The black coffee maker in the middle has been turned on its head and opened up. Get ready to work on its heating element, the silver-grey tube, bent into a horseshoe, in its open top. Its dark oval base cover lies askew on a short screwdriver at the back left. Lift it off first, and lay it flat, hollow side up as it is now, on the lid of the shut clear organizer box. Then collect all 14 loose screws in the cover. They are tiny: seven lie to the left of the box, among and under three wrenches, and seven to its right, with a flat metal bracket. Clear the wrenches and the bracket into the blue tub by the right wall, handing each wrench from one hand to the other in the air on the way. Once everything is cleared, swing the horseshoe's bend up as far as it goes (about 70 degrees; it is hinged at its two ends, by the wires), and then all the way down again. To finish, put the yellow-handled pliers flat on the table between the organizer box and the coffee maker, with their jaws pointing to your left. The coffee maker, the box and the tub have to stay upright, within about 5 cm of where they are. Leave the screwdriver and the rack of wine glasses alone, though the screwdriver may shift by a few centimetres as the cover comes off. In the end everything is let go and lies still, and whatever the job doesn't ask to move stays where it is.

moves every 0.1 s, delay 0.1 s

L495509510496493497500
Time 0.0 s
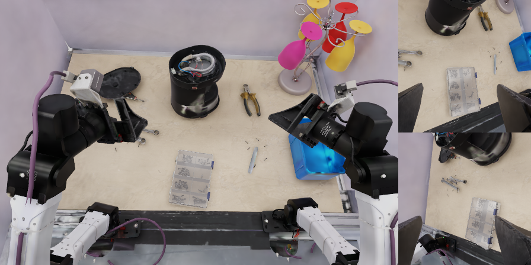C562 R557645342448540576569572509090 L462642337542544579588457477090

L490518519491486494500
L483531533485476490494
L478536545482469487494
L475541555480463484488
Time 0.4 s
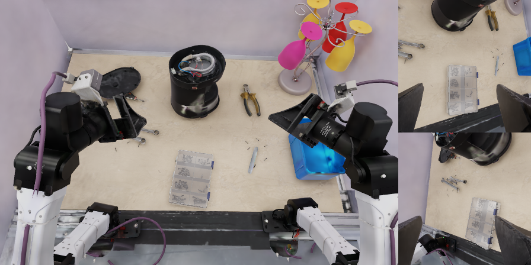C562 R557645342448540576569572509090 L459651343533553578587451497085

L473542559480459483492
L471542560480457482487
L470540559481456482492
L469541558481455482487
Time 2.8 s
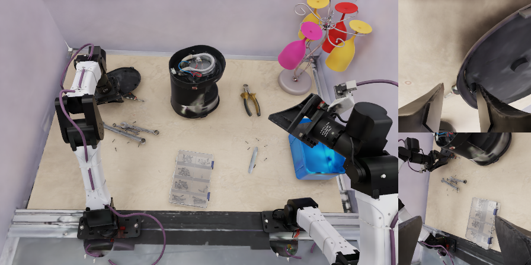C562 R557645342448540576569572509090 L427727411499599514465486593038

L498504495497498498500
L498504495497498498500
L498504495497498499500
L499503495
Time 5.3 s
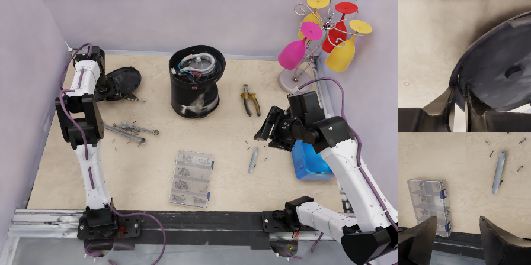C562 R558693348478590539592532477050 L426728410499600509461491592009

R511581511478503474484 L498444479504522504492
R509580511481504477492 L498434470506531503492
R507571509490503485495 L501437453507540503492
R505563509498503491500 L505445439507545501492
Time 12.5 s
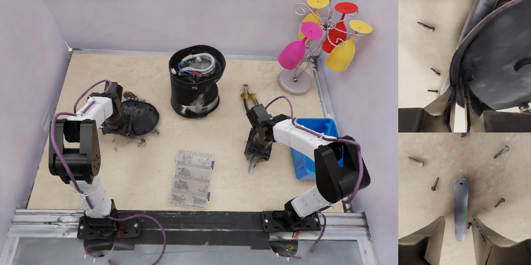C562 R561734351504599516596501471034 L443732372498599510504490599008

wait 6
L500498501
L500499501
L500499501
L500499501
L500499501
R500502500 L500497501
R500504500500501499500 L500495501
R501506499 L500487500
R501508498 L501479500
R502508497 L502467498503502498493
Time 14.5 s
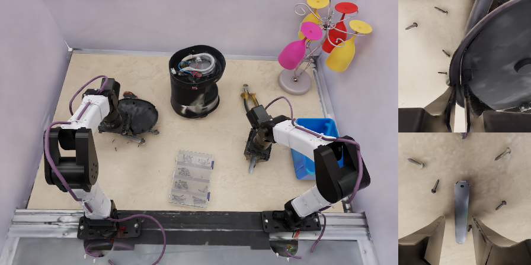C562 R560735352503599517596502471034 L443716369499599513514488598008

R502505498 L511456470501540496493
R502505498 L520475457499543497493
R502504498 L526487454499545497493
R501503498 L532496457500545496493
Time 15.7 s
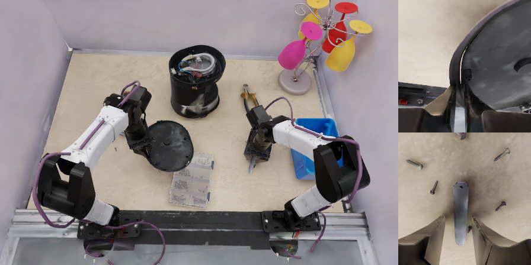C562 R561735352504599517596501471034 L469709340510599504596489524008

R501503499 L551512475498541496493
R501503499 L547523477497529496493
R501502499 L543530479498517495493
R501503499 L531535486499507495493
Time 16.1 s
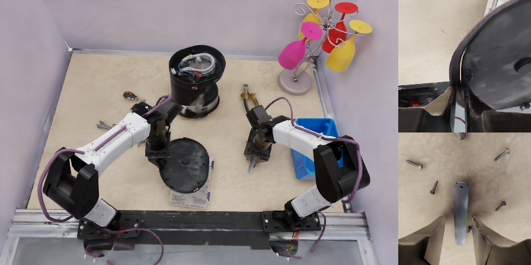C562 R561735352504599517596501471034 L480713333510600500599490496008

R501503498 L522539490498503495493
R501503498 L517534498499500495493
R501503499 L515528502499499495493
R501503499 L514518503499500495493
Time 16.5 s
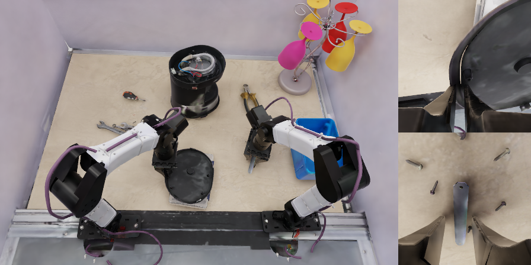C562 R561735352504599517596501471034 L482722330510600499599490494008

R501503499 L513511502499500495493
R501503498 L511509500498500496493
R501502499 L509508498498500496493
R501503499 L508507496497500497493
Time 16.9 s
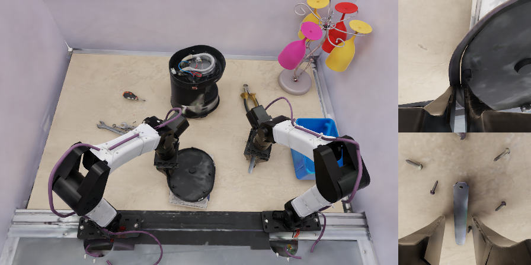C562 R561735352504599517596501471034 L483723331512599501599488494008

R501503499 L508507496497501497493
R501503498 L507506496497501498493
R501503498 L505505497
R501503499 L503502498
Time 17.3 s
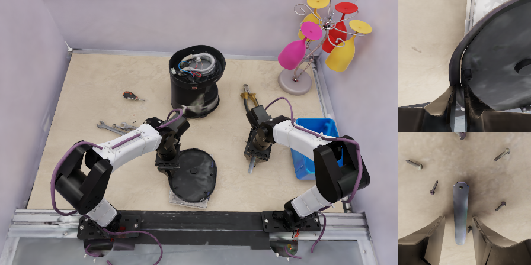C562 R561735352504599517596501471034 L485725331514599499599486494008

R502503499 L501501498
R501503499 L501502498
R501503498 L501501498
R501503498 L500501498
R501503498 L500501498
R501503498
R501503498
R501502499
R501503499
R501503498
R501504498499501499466 L499501499500500500521
R501506499499501499466 L499500499500500500521
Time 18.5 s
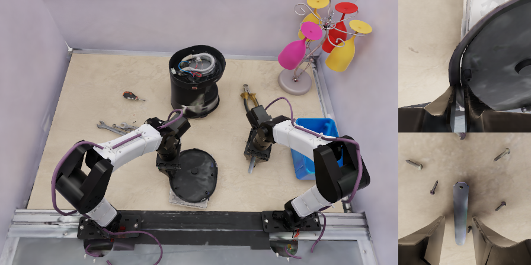C562 R562735351506598516596499470023 L485725330514599499599486494008

R499505500499501500477 L499499499500500500519
R499505499499500500487 L499496502
R498504501499500500487 L498496503
R497502503499500500487 L498496504
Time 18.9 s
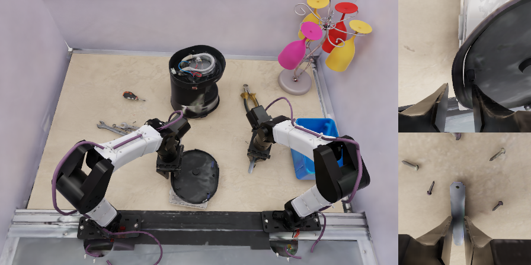C562 R561735351506598517595500470014 L486725329515599497599485494027

R497492503 L497486504
R498481503 L497476505
R502463503500499500490 L494461511502502501500
R506446505501498501490 L492447519503505501500
R518427505505493501490 L486448531505519500500
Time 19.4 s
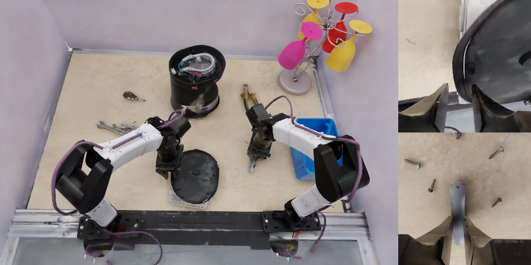C562 R561731352506599515595498470014 L487720330515599495599485493027

R530414504508488500490 L476457535506532502500
R546412500509483499490 L466475538505542505500
R555416497508479498490 L462486538504549506500
R568435496507477497490 L462491541505552506500
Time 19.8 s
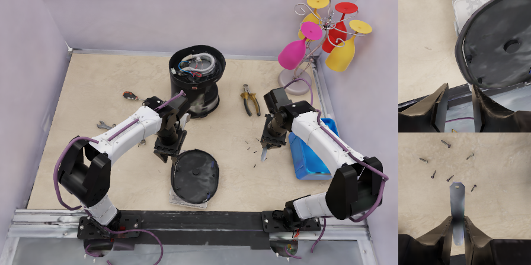C562 R573707356505596527597502475014 L483712340514599494592485464027

R575451495506474497490 L462492544507554505500
R579471497506472498490 L462493547508555504500
R580481501508471498490 L462493548509555504500
R571502507508473500490 L461494550509555505500
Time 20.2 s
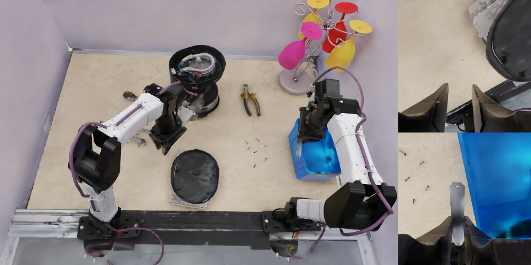C562 R601698355505595529599499485014 L475714352510599492566487426027

R563519513508477500490 L461494551509555505500
R538544518508480500490 L462496551509556505500
R517565517507483500490 L463498551509556505500
R501566515508486500490 L464505550508553505500
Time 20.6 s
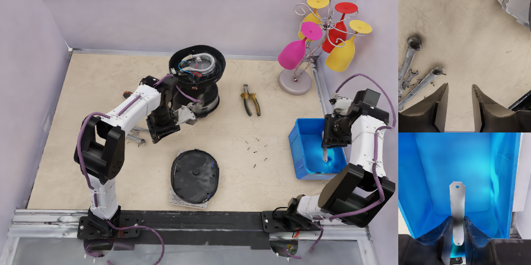C562 R617711353501596528600500495014 L467717363505600493524492403027

R500556519510490499490 L466511551509549505500
R503539524512493498490 L472522547508536504500
R503529525512494498490 L476531541508523503500
R503513523511495499490 L481532528506513503500
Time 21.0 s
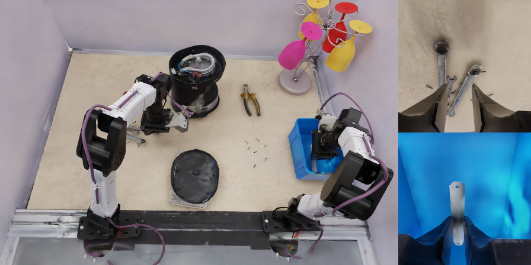C562 R616729352499596529600501500014 L461725374503600495488496401027

R501503521510495499490 L485529518505508503500
R500496518509495500490 L488513515505505503500
R498495514507495501490 L489500515506503502500
R496496510505495501490 L489496513505502503500
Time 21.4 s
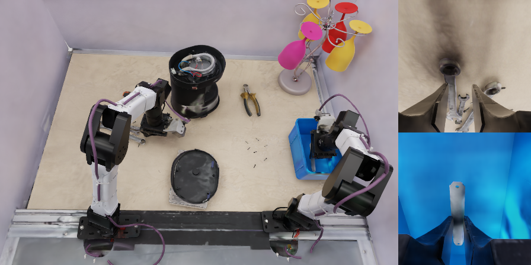C562 R618731355501594533600499500014 L460733376502600495483496402027

R496496509505495502490 L488496511504502503500
R496496507504496501490 L487495508503501503500
R497497506503497501490 L487494506502501503500
R498497504 L488497505502501503500
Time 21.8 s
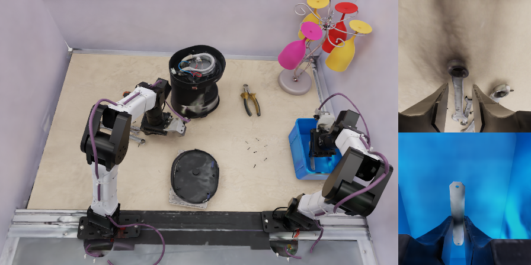C562 R617731357499593536600500503014 L459734378502600498482498402027

R499498502 L491501503501501503500
R500498501 L496504502
R500498501 L499507500
R501498501 L499507500
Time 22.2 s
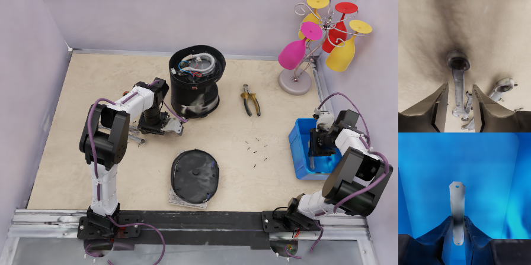C562 R616731357498593536600501504014 L457734378500600499481499402027

R501498501 L500505500
R501498500 L500502500
R501498500
R501498500
R501498500
R501498500
hold
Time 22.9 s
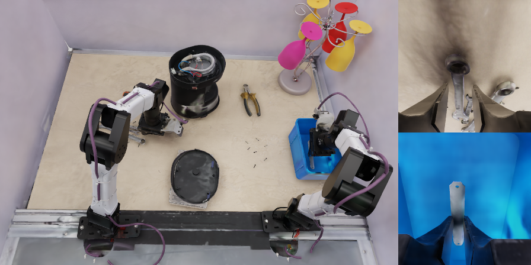C562 R616730358498593537600500504014 L457735378499600498481498402027

hold
hold
hold
R501500500500500500514 L500502500500500500473
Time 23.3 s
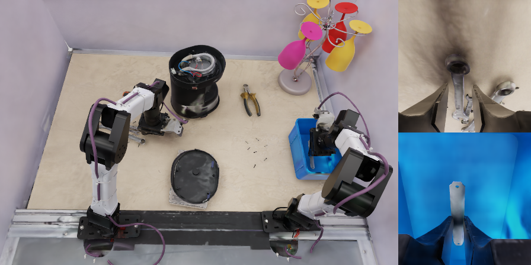C562 R616730358498593537600500504014 L457735378499600498481498402027

R501499500500500500512 L500503500500500500473
R501498500500500500511 L500502499500500500482
R501497500 L500502498499500500487
R501489500 L500501500499500500487
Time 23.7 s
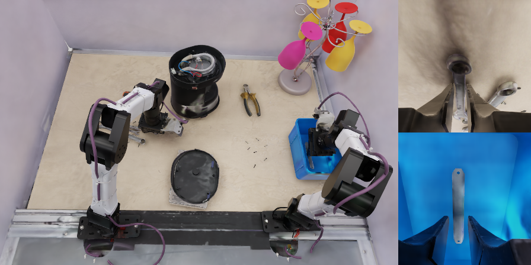C562 R616730358498593537600500504025 L457735379499600499481499402013

R501481500 L501499502499500500487
R501468500 L501489501
R501459500 L501479501
R500449498 L506461496498493497490
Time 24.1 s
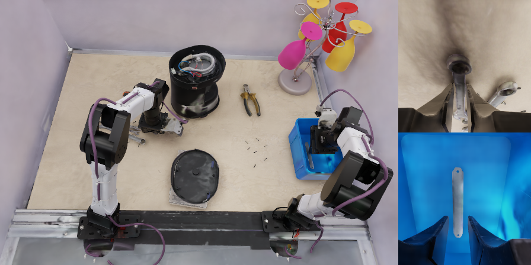C562 R617723359499592539600499504025 L457735378499600499481498402013

R498443495 L511444490497487494490
R488439490496499506500 L523435477494475488490
R479437484495499510500 L533432463491465482490
R456451476495497517500 L543435451488458479490
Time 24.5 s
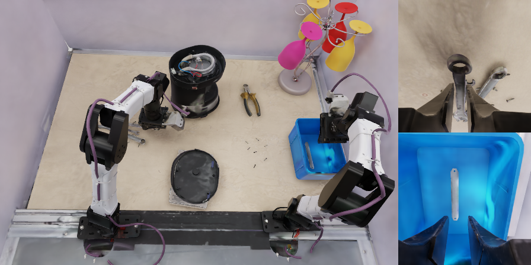C562 R618703361500591542600498505025 L460725376505600494495495400013

R437465470495496523500 L549440444487454477490
R420482466495496528505 L556446441486453476490
R414488467495496530505 L560450440485452475490
R414491469496497530506 L562454441484451475490
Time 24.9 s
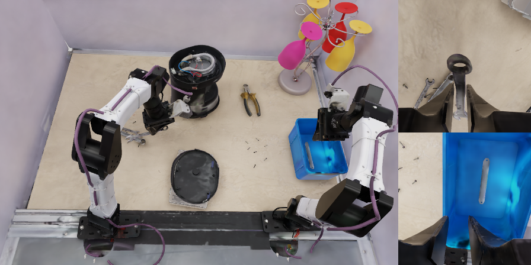C562 R600692354482589542598514511029 L471712362526596491533482407014

R414496469495498531500 L565456446484450474490
R415496470494499531505 L572458459485450473490
R417495472494499531500 L577459470486450473490
R418493475495500531500 L583460487486450472490
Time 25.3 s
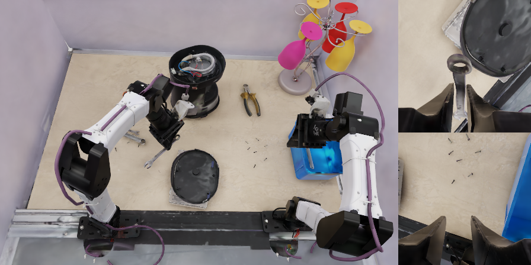C562 R573689344456581539590540518034 L489704346548588496567461437014

R420492478496500530500 L586462498486450472490
R421490482496501529500 L586463510487451471490
R423488486497501529500 L584463518488452471490
R429493494496503522500 L573463521493463476490
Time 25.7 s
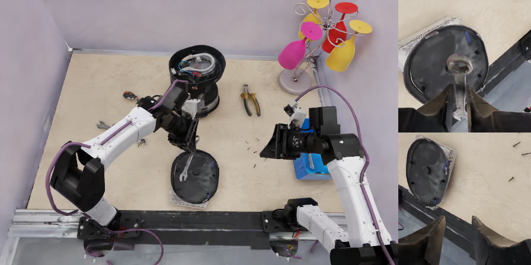C562 R552687335438570535578558523034 L508702345560580506577444471014

R434498501496505516500 L562463523497474481490
R440507514497508509500 L542469520500484486490
R445516523498510505500 L528474517501490490490
R455523531499511503500 L518475513503494492490
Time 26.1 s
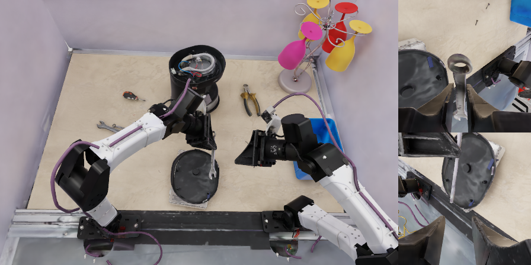C562 R534687331429563531570567524034 L520700348565575514576436490014

R462526533499510502500 L515473510504496492490
R472521529501508503500 L514474509505498492490
R478513524503506503500 L514474508505498493490
R485508517503504503500 L512477507505499493490
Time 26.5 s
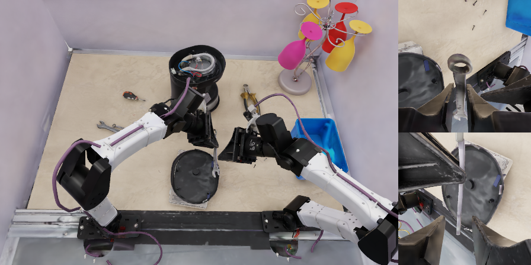C562 R525695337431564533571568518034 L522697350566573517575434492014

R490506512502503502500 L509483504504500495490
R494507508 L504491501502500497490
R496508506 L500496499
R497509504 L499496498
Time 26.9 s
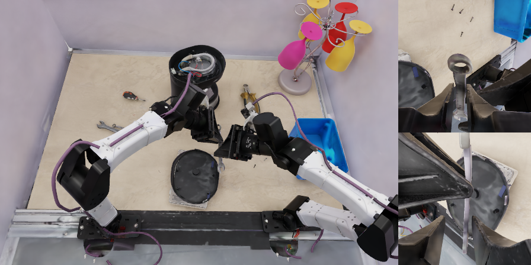C562 R523694339430562535570569519034 L524694351569570519572431491014

R497509504 L499497498
R498508503 L499497498
R498505502 L499497498
R499501501 L499498498
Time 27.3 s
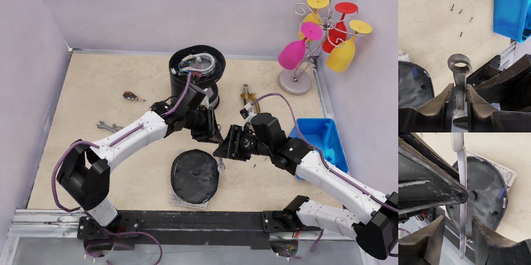C562 R522696340431563535571569517034 L524693351569570520572431490014

L499499498
hold
L499502498
L500503499
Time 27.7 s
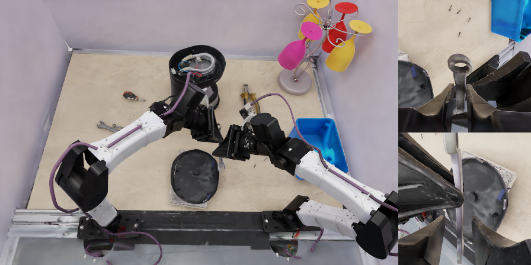C562 R522696340430562536570569517034 L524692351570569520572431490014

L500503499
L500503499
L499502499
R500500500500500500466 L499503499
R500500500500500500466 L499503499
R500500500500500500477 L499502499
R499499500500500501494 L500502499
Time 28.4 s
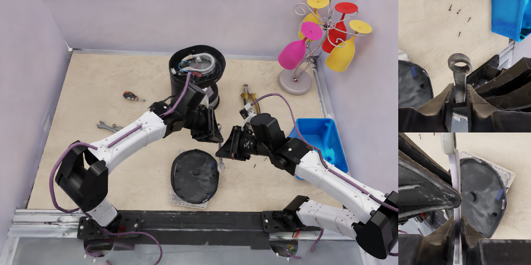C562 R522697340431563536571568517007 L524692351569569520572431490014

R500499501500500501494 L500502499
R500499501500500501494 L500502499
L500502499
L500502499
L500502499500500501519
L500502499500500501519
L500502499500500501518
L499502500
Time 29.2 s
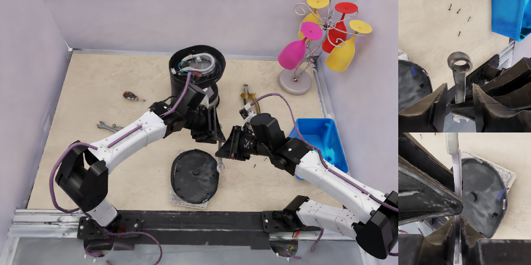C562 R522696340431562536571569517006 L524692351570569520572431490031

L499502501
L499502501
L499502501
L492496499
L485489497
L471484496502507503500
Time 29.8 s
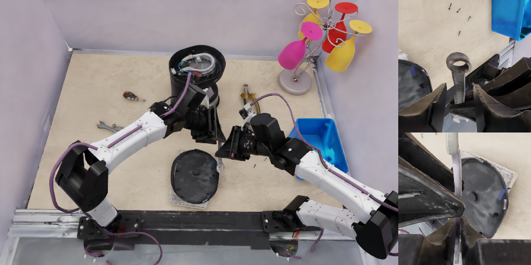C562 R522696340430562536570569518006 L524693350569570519572431490031

L459477496505514505500
R510500501 L449481501509526509500
R520500502 L446486504513535512500
R538499504500500498495 L446498503515544515500
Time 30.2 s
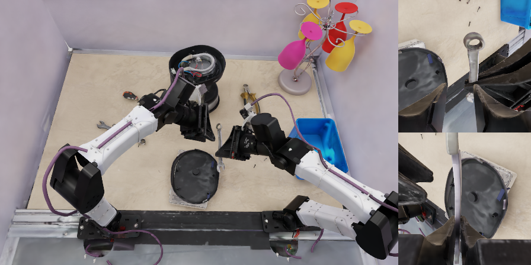C562 R524696341431562537570570515006 L512686352567573514574437475031

R550498502501498496495 L446515501513548519500
R563500500501495487495 L445527501511549521500
R571502496499492478495 L444529501511550521500
R578501495498489471495 L444526503512550520500
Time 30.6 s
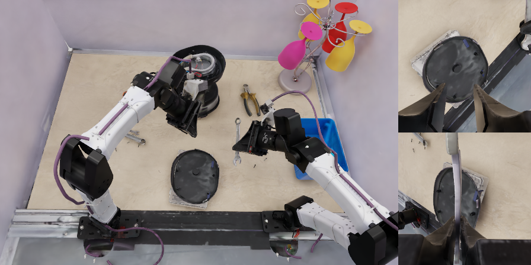C562 R542697346438566542576564511006 L498691355556583498564456438031

R584497496498488467495 L443524507514550520500
R589501494497487465495 L442523510514550520500
R591504491495487463495 L440523512514549521500
R593504491494487462495 L440523514514549521500
